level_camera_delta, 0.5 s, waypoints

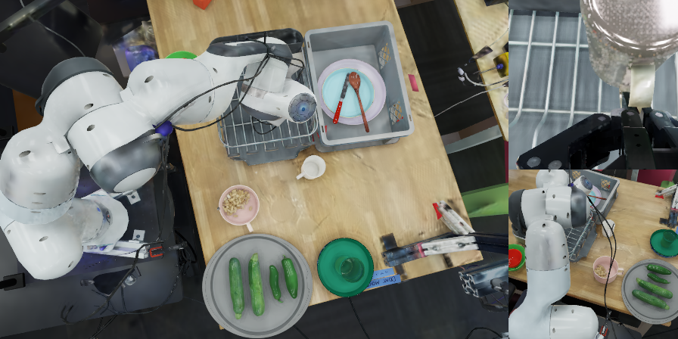R 68 992 433, -12 84 53, 98 1 21, 6. Camera 1114, 0 99 16, 100 0 0

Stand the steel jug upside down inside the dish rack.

R516527507504505500494
